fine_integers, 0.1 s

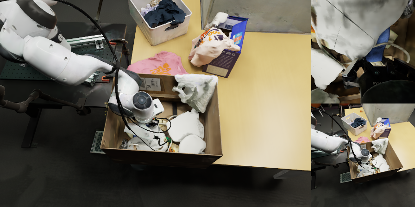R 525 -334 38, -2 13 -99, -98 22 5, 57. Camera 621 -731 1046, -5 46 -89, 99 10 0
52541,-33433,3754,-19199,23973,1809,5734

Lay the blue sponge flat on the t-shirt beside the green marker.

52421,-33411,3836,-19200,24006,1881,1713
